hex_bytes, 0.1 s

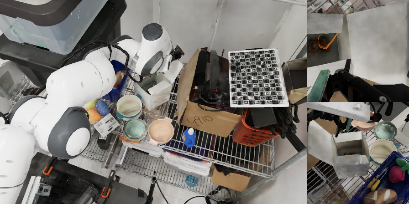R 86 827 735, 24 90 37, 79 -40 47, 88. Camera 1038, 1 84 54, 100 -1 0

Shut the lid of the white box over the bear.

7FF7A57C38357EC7FA000
